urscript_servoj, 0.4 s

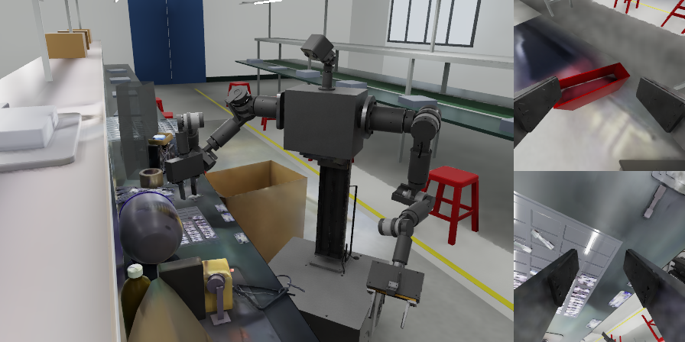R joints 139 -63 63 99 55 -126 -37, 418 -443 72, 0 7 -100, -97 23 2, 49. L joints -78 -90 106 -102 21 44 -22, 569 400 -100, 75 1 -66, 0 -100 -1, 86. Torso joints 502. Base. Head -43 49. Camera 1620 534 730, -82 -45 -34, -48 88 0
servoj([2.4205, -1.1002, 1.1058, 1.7306, 0.9535, -2.2047, -0.6520]) # right
rq_move(109) # right
servoj([-1.3601, -1.5742, 1.8437, -1.7744, 0.3590, 0.7650, -0.3906]) # left
rq_move(0) # left
set_torso([0.502])
set_base([0.000, 0.000, 0.0000])
set_head([-0.7489, 0.8491])

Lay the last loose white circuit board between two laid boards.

servoj([2.4635, -0.9690, 1.2446, 1.5118, 0.8511, -2.1895, -0.4243]) # right
rq_move(112) # right
set_base([0.000, 0.000, 0.0001])
